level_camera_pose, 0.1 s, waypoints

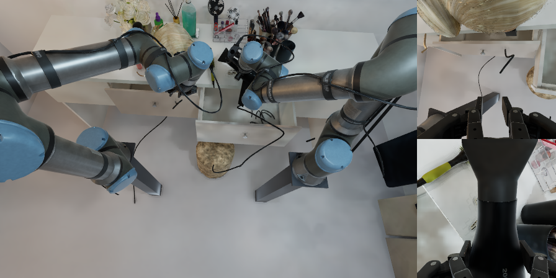R 188 834 738, 6 86 51, 55 -45 70, 71. L -128 729 515, -36 91 22, 93 35 7, 32. Camera 935, 1 92 39, 100 -2 0
R547709435506586551555455570071 L468682379464591522593535507032

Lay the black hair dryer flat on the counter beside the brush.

R544707441505590543559462571030
